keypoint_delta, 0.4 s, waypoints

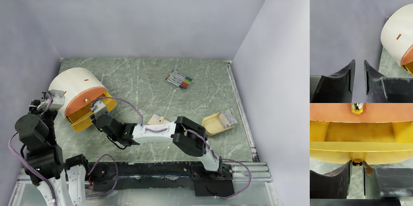R -239 805 404, -65 30 69, 73 -1 69, 20. L -396 583 333, -44 9 90, 71 64 28, 18. Camera 948, 3 85 52, 100 -4 0

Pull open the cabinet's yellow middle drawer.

R531498474515501512485501484 L500500500503503501497497499
